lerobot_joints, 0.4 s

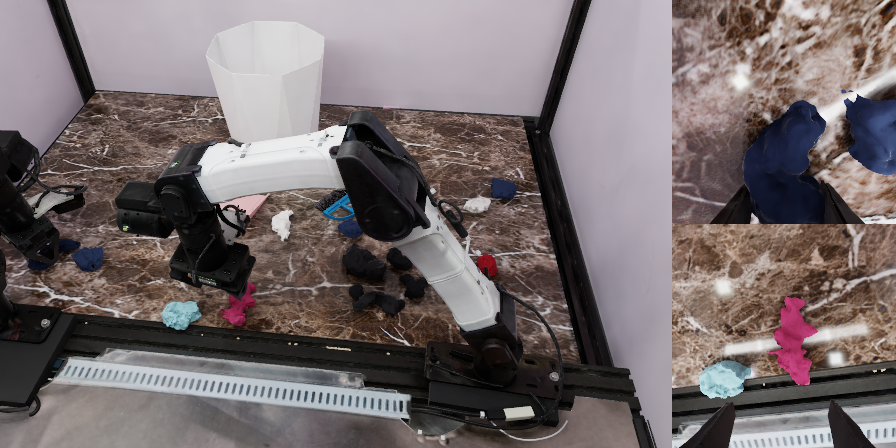R joints 89 127 110 -72 10 96, 60 29 87, 17 0 -98, -18 -98 -3, 67. L joints 5 63 25 -46 4 35, 156 398 18, 10 -8 -99, -52 -85 1, 45. Camera -486 -221 767, 72 9 -69, 12 -99 0
{"right_j1.pos": 89.3, "right_j2.pos": 127.0, "right_j3.pos": 109.8, "right_j4.pos": -72.4, "right_j5.pos": 10.3, "right_j6.pos": 96.2, "right_grip.pos": 70, "left_j1.pos": 4.7, "left_j2.pos": 62.9, "left_j3.pos": 25.0, "left_j4.pos": -46.0, "left_j5.pos": 4.1, "left_j6.pos": 35.3, "left_grip.pos": 47}

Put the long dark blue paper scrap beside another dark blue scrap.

{"right_j1.pos": 89.3, "right_j2.pos": 127.9, "right_j3.pos": 109.6, "right_j4.pos": -73.8, "right_j5.pos": 11.2, "right_j6.pos": 96.4, "right_grip.pos": 71, "left_j1.pos": 5.6, "left_j2.pos": 63.5, "left_j3.pos": 25.1, "left_j4.pos": -44.2, "left_j5.pos": 5.1, "left_j6.pos": 35.7, "left_grip.pos": 40}
